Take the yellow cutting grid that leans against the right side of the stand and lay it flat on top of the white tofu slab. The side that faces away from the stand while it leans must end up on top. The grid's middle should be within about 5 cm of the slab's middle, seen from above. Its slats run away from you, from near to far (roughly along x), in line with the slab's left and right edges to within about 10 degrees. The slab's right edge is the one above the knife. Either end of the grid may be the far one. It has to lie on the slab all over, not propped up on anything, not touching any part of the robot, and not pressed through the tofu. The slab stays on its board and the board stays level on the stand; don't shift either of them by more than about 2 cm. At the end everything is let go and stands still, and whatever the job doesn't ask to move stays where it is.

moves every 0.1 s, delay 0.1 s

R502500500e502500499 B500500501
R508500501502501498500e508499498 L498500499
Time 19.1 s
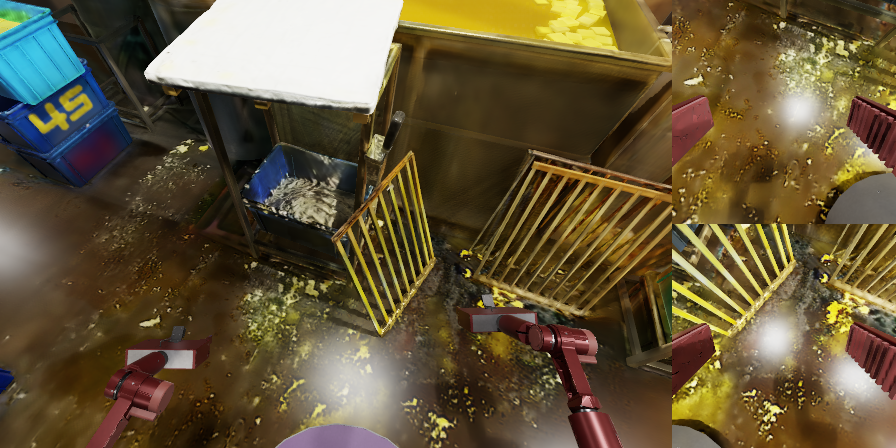C555 R605730337501586550600498502092e611648208 L403732317500586550600500499092e399644189 E500555

R516503501504501495500e517497495 L497500500
R523506500506501492500e526495493
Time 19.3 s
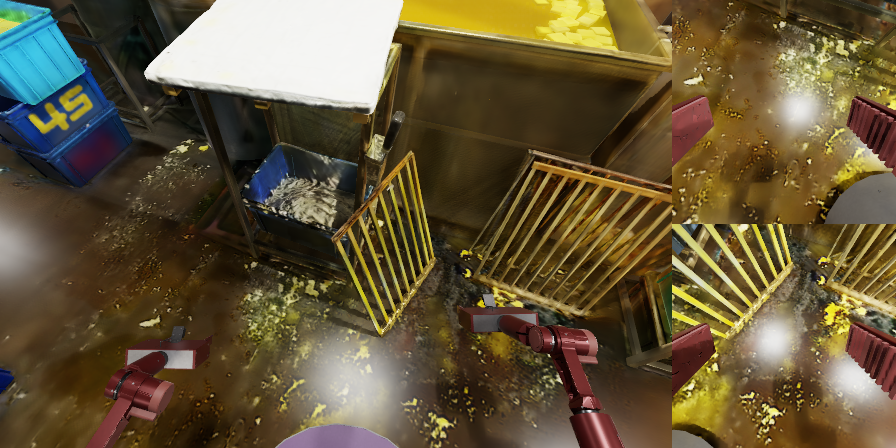C555 R607730337503585552600496501092e613648208 L403732316500587550600500499092e399644189 E500555

R528507498508501491500e532493491
R530509494509498491500e538490489
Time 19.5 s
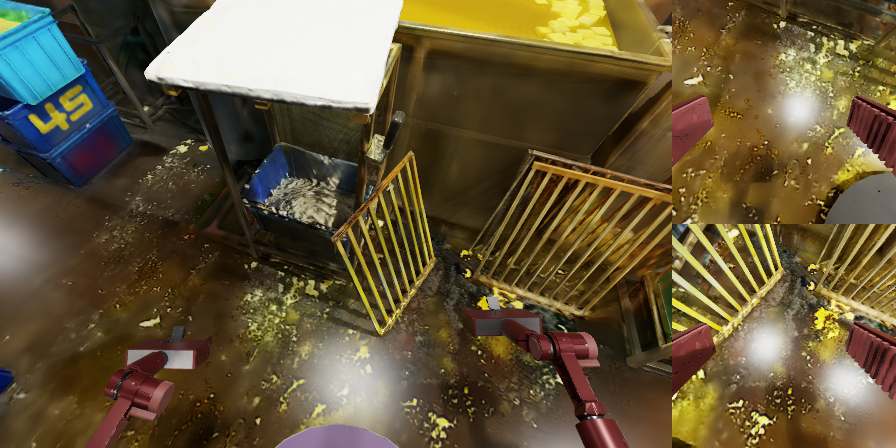C555 R612731337509582557599490499092e619647206 L403732316500587550600500499092e399644189 E500555

R529510489509496492500e543486488
R528512482509494493500e546482487
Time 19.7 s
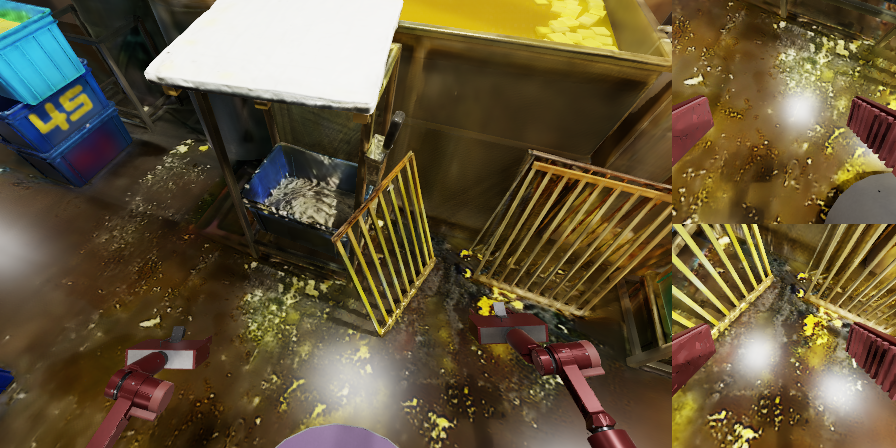C555 R618734335512577563599484500092e627644203 L403732316500587550600500499092e399644189 E500555

R524513476508491495500e546479487
R523517465506489497500e547474486
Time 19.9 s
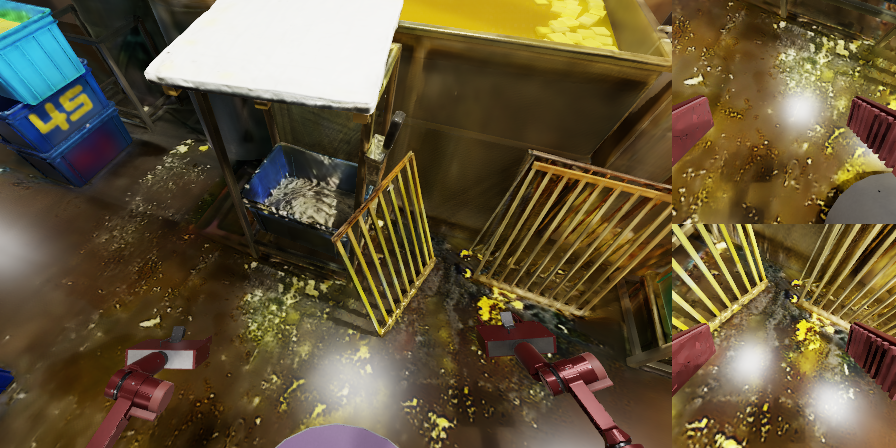C555 R623736331512572568598480504092e637640200 L403732316500587550600500499092e399644189 E500555

R521520455504488500500e547471487
R519522446500487503500e544469488
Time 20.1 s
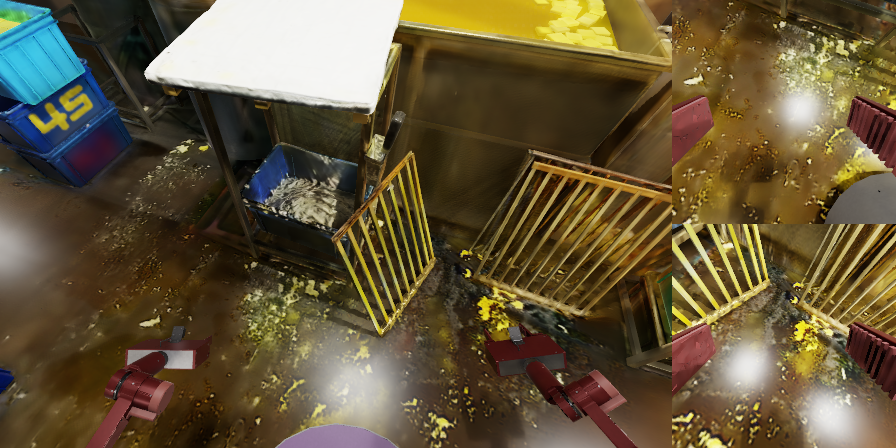C555 R627741323507569572597479511092e647635198 L403732316500587550600500499092e399644189 E500555

R521523437496486504500e541466489
R522521431493488505500e537466490
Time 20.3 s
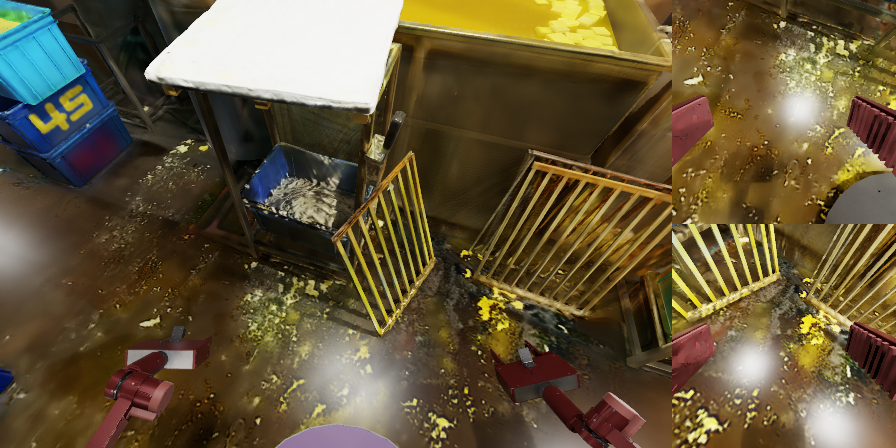C555 R631746310497570572596482521092e656628195 L403732316500587550600500499092e399644189 E500555

R523518429491489505500e533467492
R523514432490491504500e527470494
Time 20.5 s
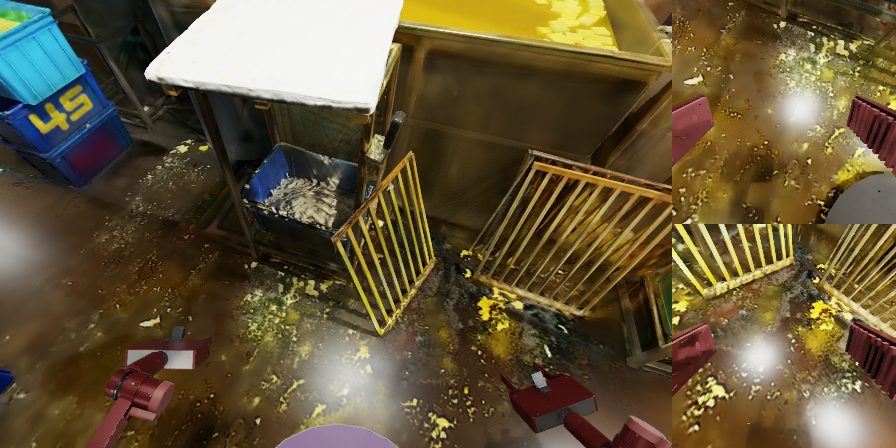C555 R635751295488573567595488530092e663621193 L403732316500587550600500499092e399644189 E500555

R521510442491493503500e520476494
R516506456493495503500e514482496
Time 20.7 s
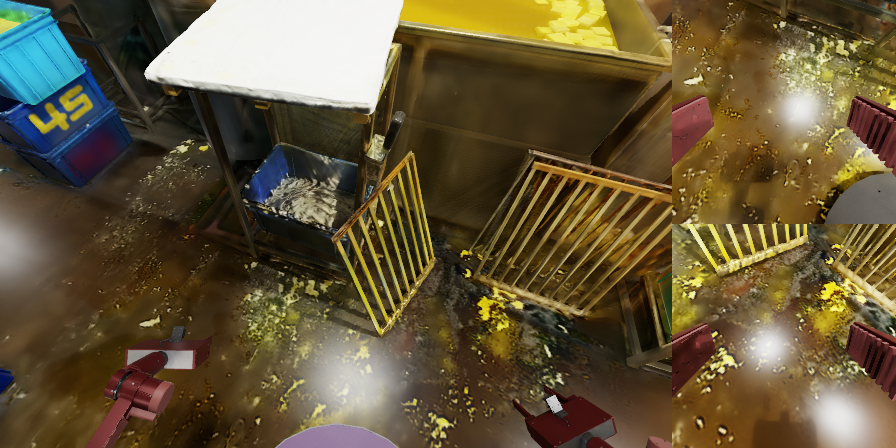C555 R639753284483577562593492535092e668616192 L403732316500587550600500499092e399644189 E500555

R510502475496498502500e508489498
R504500492e503496499
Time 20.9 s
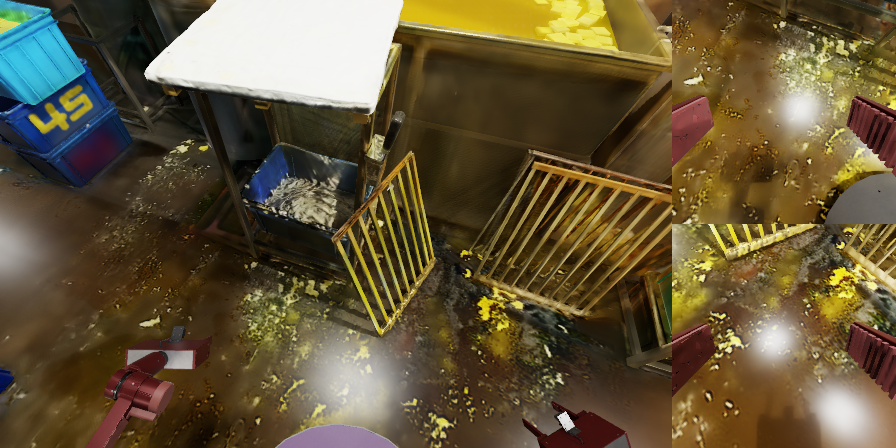C555 R643755272478580556592497540092e671612191 L403732316500587550600500499092e399644189 E500555

hold
R499499503
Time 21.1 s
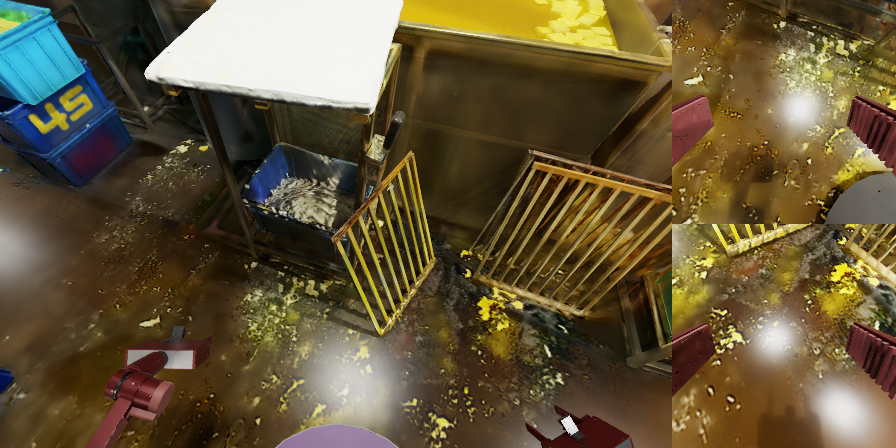C555 R644755271478581555592497540092e672611191 L403732316500587550600500499092e399644189 E500555

R499499503
R499499503
R499499502
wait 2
B505500506
B510500511
B514500515
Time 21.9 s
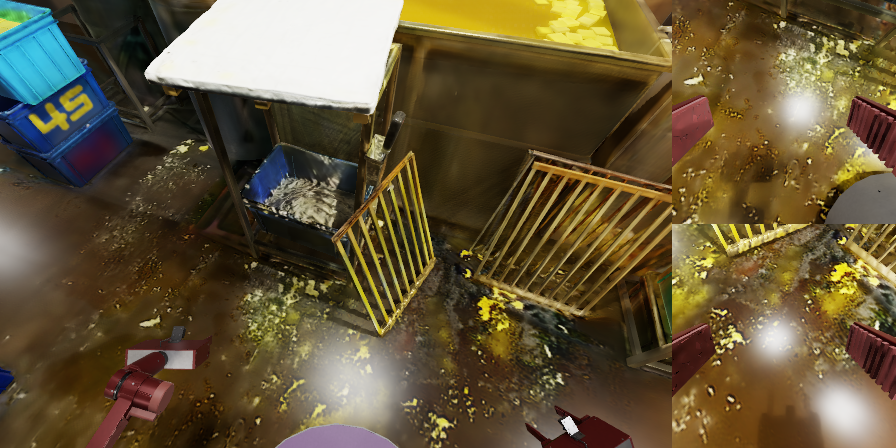C555 R643755271478581555591497540092e672611192 L403732316500587550600500499092e399644189 E500555

B518499518
B519499519
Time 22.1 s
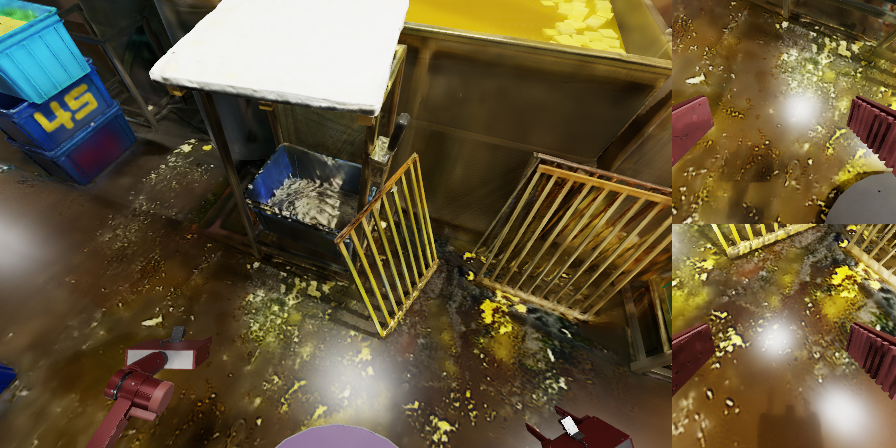C555 R640755267478581555591497540092e669611188 L400732312500587550600500500092e396644185 E500555

B519499519
B520499520
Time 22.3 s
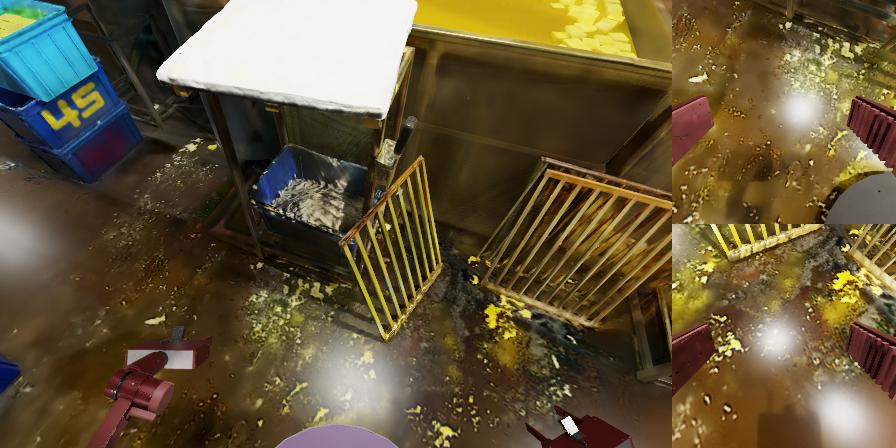C555 R640755268478581555591497540092e669611188 L400732312500587550600500500092e396644185 E500555

B519499520
B520498520
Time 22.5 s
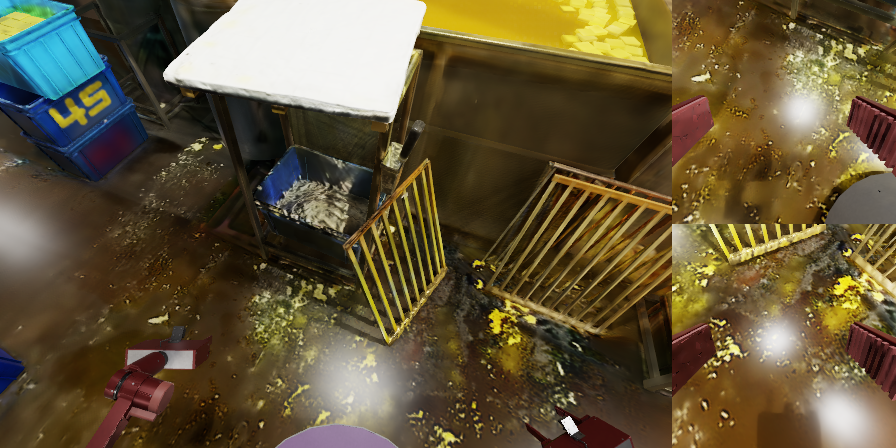C554 R640751267478581555591497540092e669606188 L400728313500587550600500499092e396640186 E500555

B520498520
B520498520
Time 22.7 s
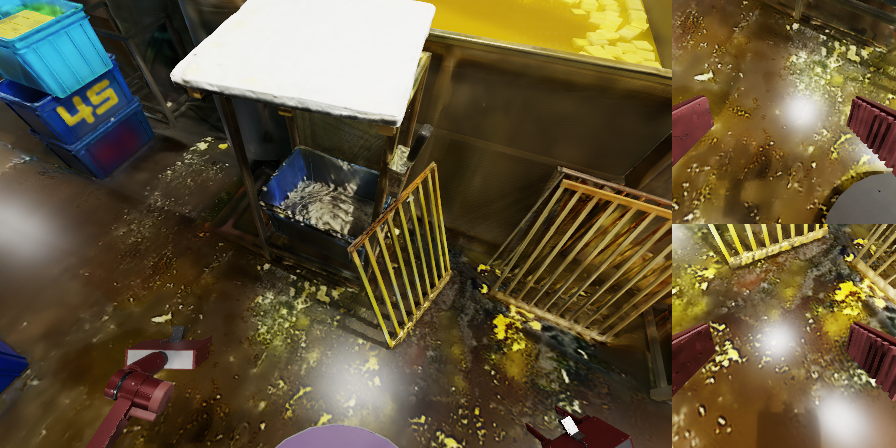C555 R639755267478581555592497540092e667611187 L399732313500587550600500499092e394644186 E500555

B519498520
B519498520
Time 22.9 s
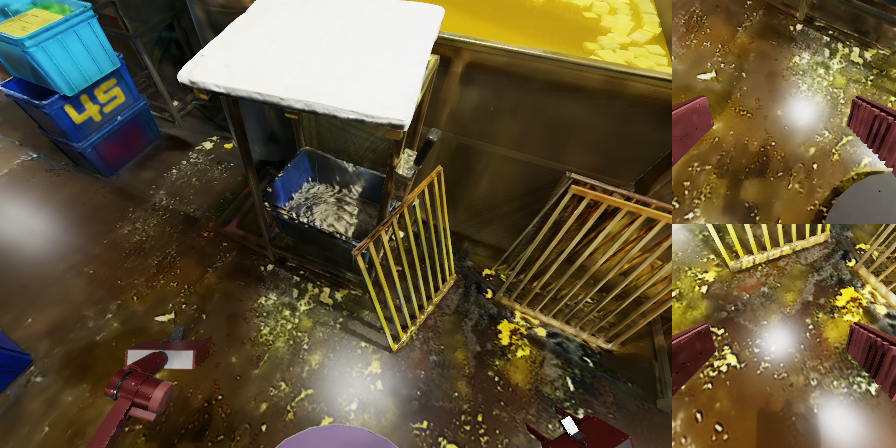C555 R636751266478581555592497540092e664607187 L396728313500587550600500499092e391640186 E500555

B519499519
B519499519
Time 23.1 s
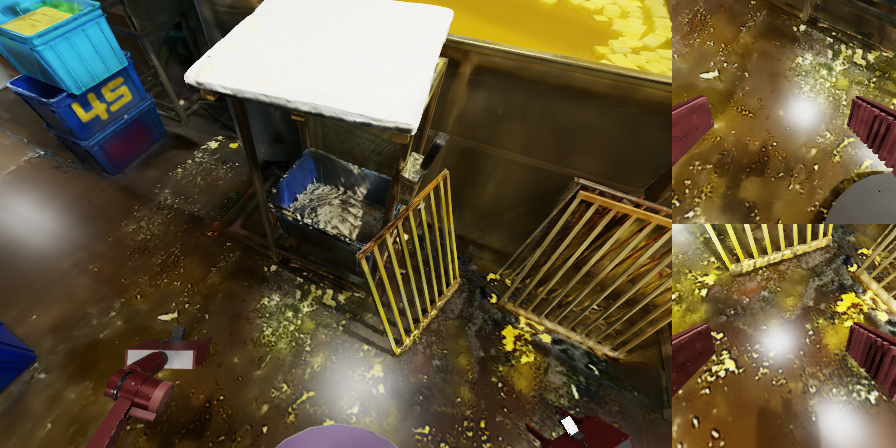C555 R639753266479581555592497539092e667609186 L400730314500587550600500498092e394642187 E500555

B519499519
B519499520
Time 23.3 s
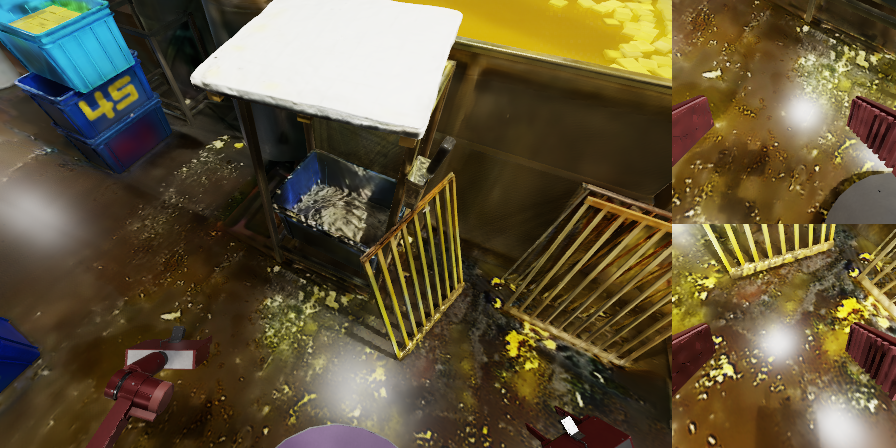C555 R639753267478581555592497540092e667609188 L399730314500587550600500499092e394642187 E500555

B519499520
B520500520
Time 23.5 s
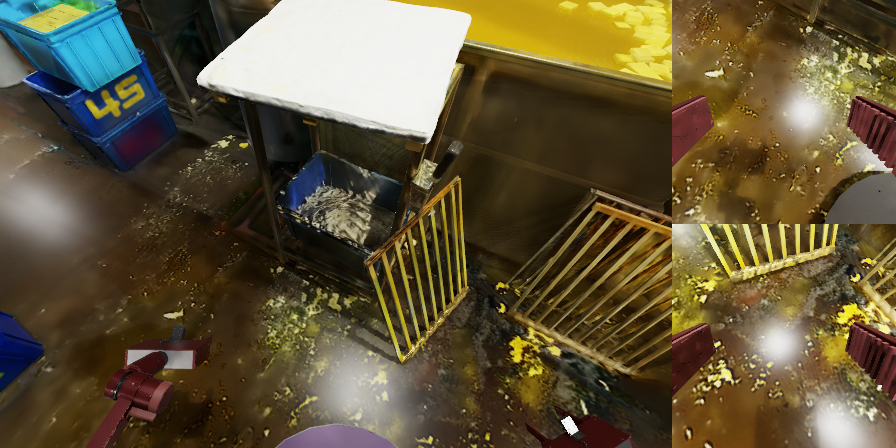C555 R640759267478581555591497540092e669615188 L400736312500587550600500500092e396649185 E500555

B520500520
B520500520
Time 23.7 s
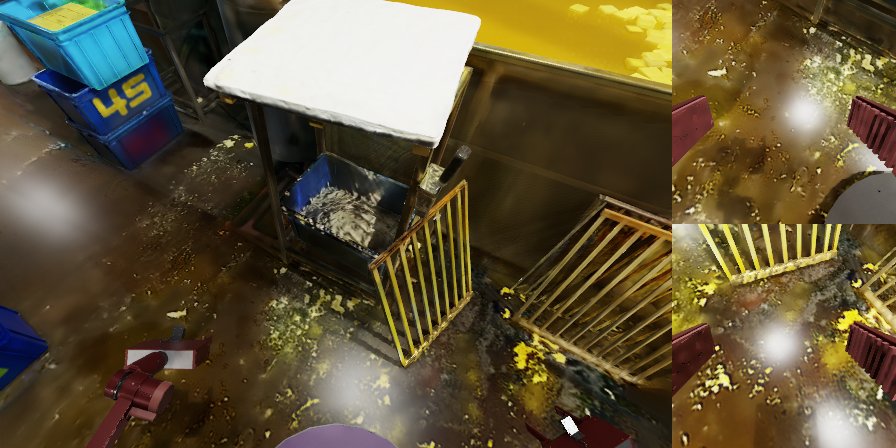C556 R635758267478581555592497540092e663614188 L395735314500587550600500499092e390648187 E500555

B520500520
B520500520
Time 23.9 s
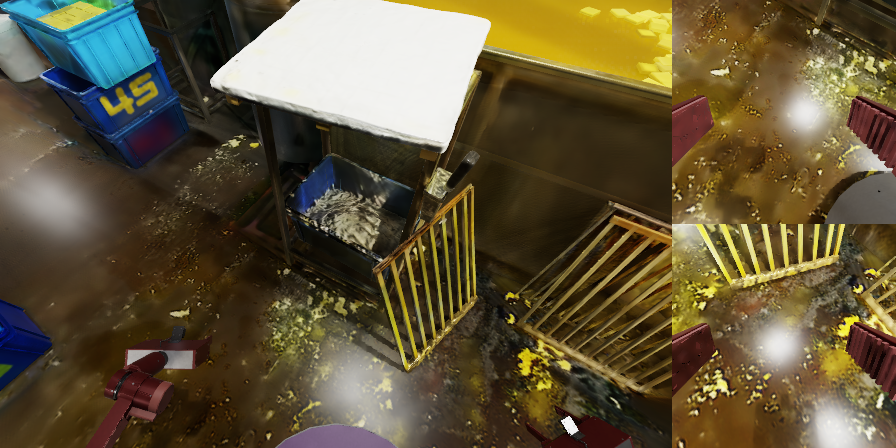C555 R644752267477581555591497541092e673608188 L404729311499587550600500500092e400641184 E500555

B519500520
B519500520
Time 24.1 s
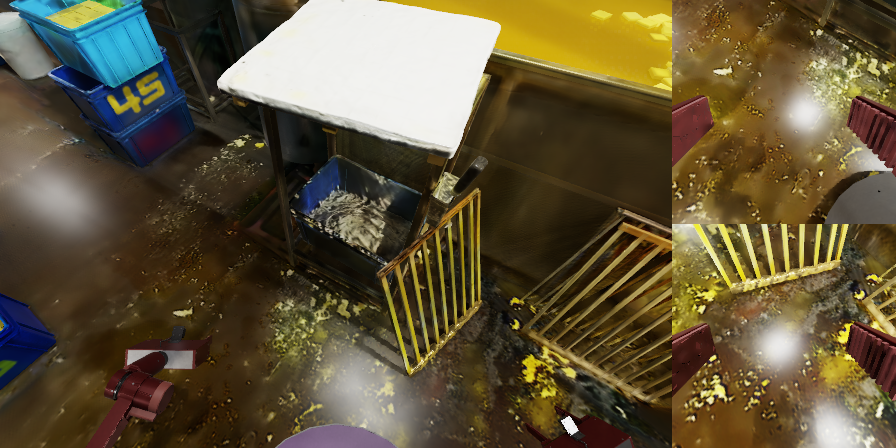C555 R644752267477581555591497541092e673608188 L404729311499587550600500500092e400641184 E500555

B519500520
B520500519
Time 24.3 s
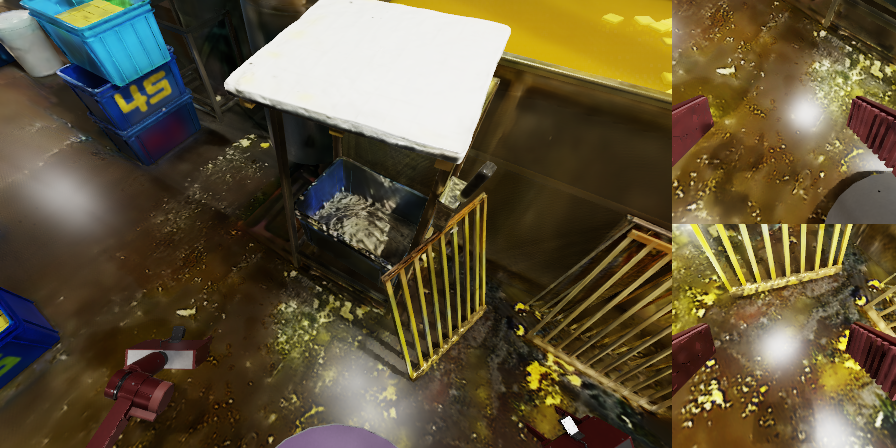C555 R642753270478581555591497541092e671609191 L401730313500587550600500500092e398642186 E500555

B520500519
B520500519
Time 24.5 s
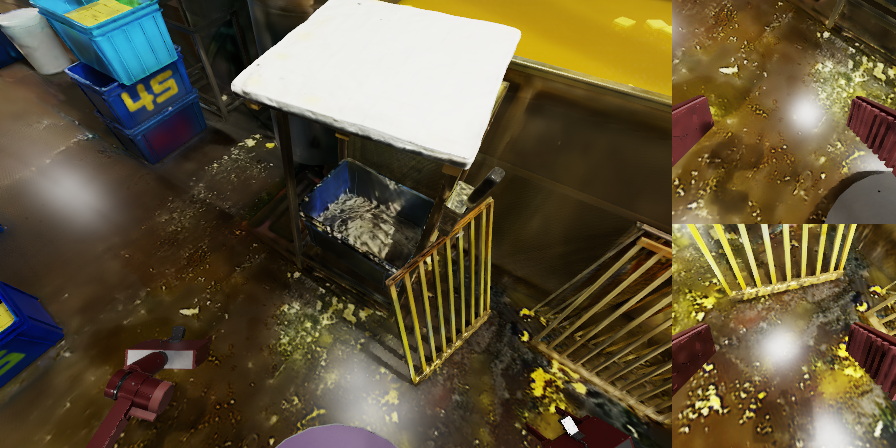C555 R638753268477581555591497541092e667608189 L397729311499587550600500500092e394642184 E500555

B520500520
B519500520
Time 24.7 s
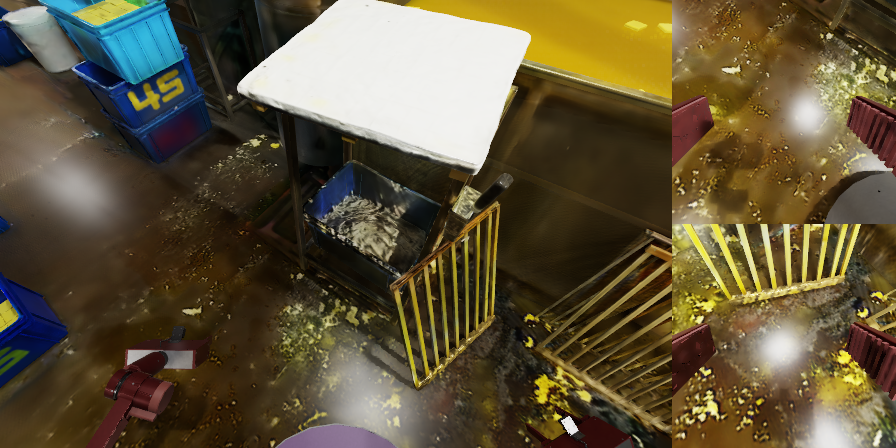C555 R637754268478581555592497540092e665610189 L397731315500587550600500499092e392643188 E500555

B519500520
B519500520
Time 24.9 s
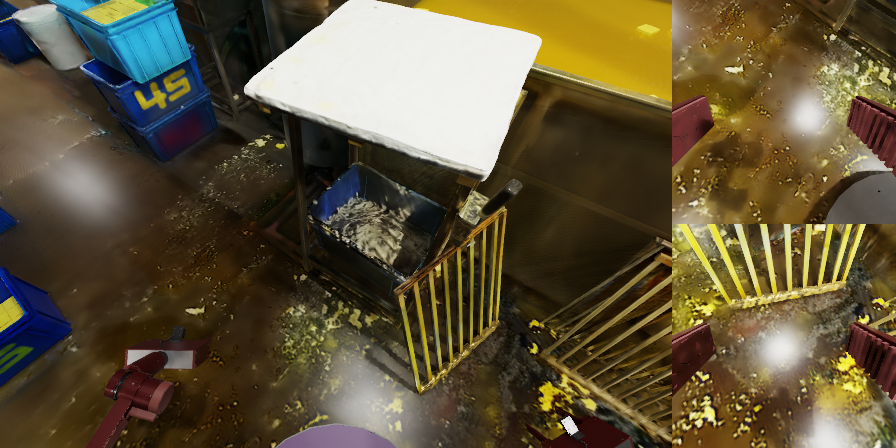C555 R638755268477581555591497541092e667611189 L397732311499587550600500500092e394644184 E500555

B520500520
B520500520
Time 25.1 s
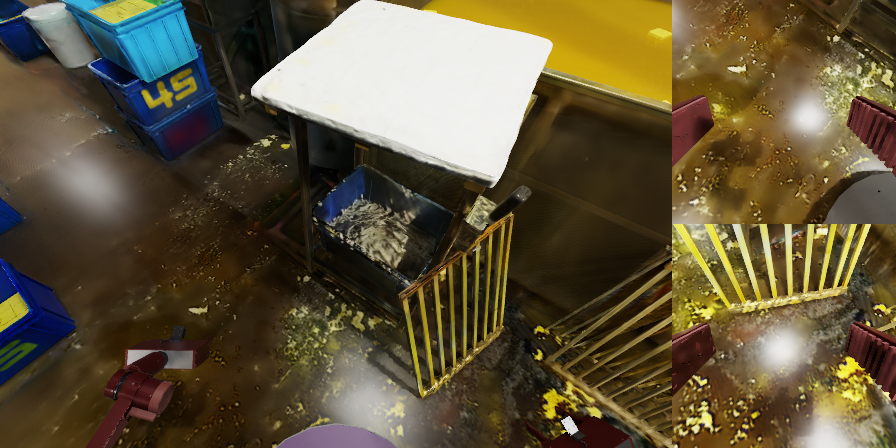C555 R640754266478581555592497540092e668609186 L400731312500587550600500499092e395643185 E500555

B520500520
B520499519
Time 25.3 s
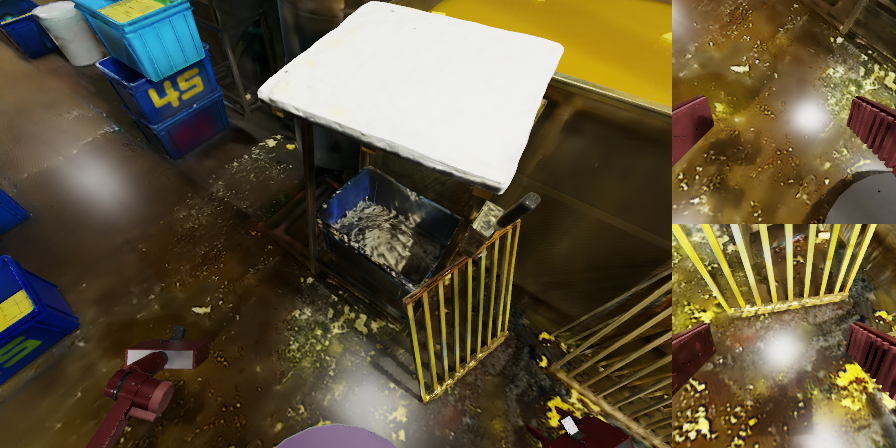C555 R638749270478581555591497541092e667605191 L398726315500587550600500500092e394638188 E500555

B520499520
B520499520
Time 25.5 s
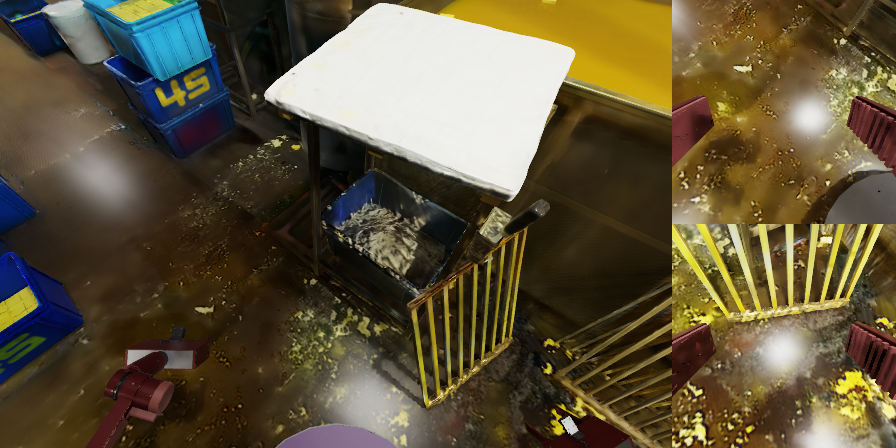C555 R641754269478581555591497541092e669610189 L400731313500587550600500500092e396643186 E500555

B520500520
B520500520
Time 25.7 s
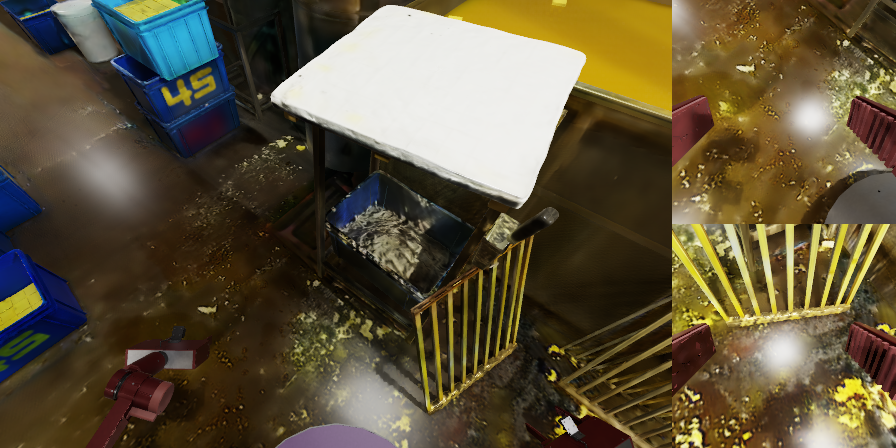C555 R641754268478581555592497540092e669609189 L401731314500587550600500499092e396643187 E500555

B519500520
B519500520
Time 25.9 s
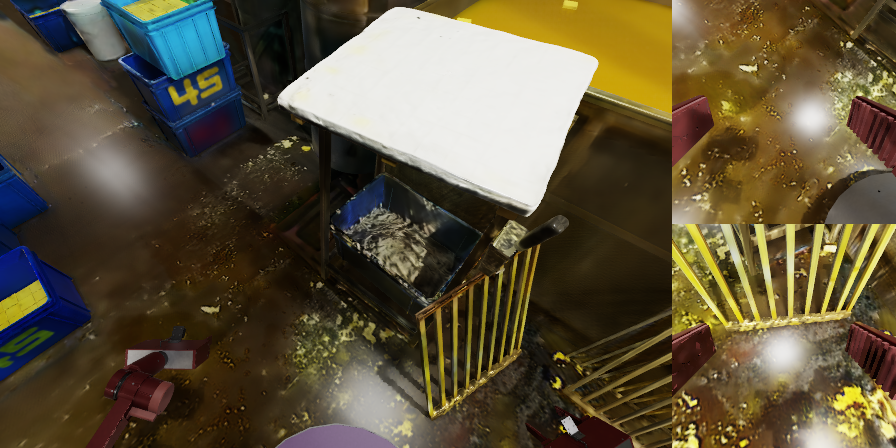C555 R637755266479581555592497539092e665610186 L398732313500587550600500498092e392644186 E500555

B519500519
B520500519
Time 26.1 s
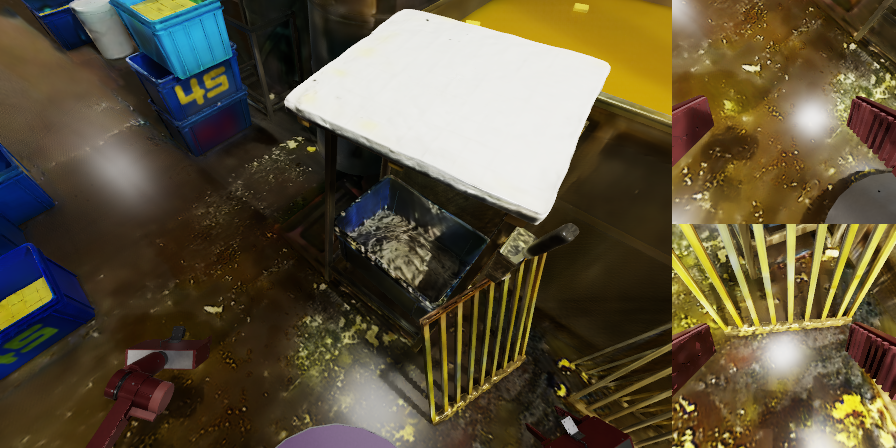C555 R639753269478581555591497541092e668608189 L399729313500587550600500500092e395642186 E500555

B520500519
B520500520
